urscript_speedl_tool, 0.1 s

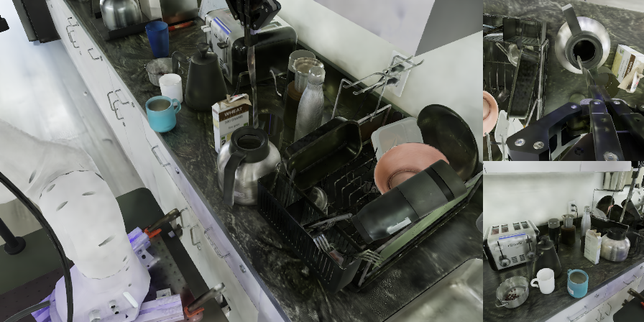R 19 339 659, 5 100 2, -66 2 75, 3. Camera 775, 0 71 70, 100 0 0

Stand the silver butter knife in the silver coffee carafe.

speedl(in_tool([0.000, 0.000, 0.034, 0.00, 0.00, -0.03]), a=5)
rq_move(255)
